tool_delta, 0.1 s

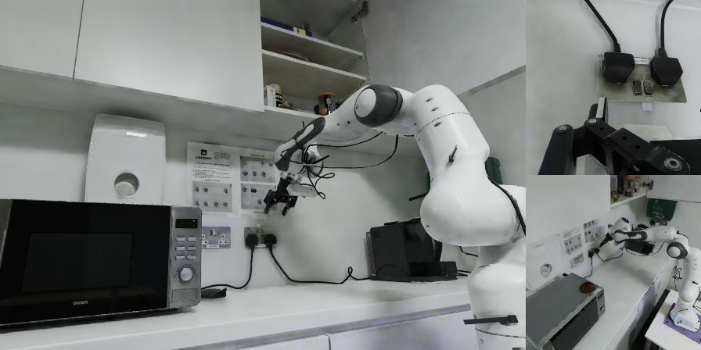R 55 -169 1269, -39 76 51, -80 0 -60, 88. Camera 119, 1 -26 97, 100 4 0

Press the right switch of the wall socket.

done
